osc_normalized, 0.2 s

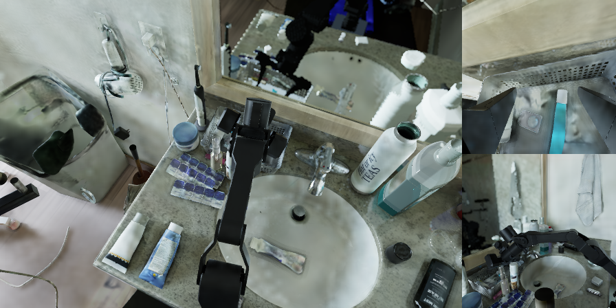R 639 146 66, 72 23 -66, 3 -95 -30, 82. Camera 153 1 755, 47 21 -86, 40 -92 0

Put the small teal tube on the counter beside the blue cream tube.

[-0.019, 0.018, -0.140, -0.036, 0.056, 0.080, -0.74]
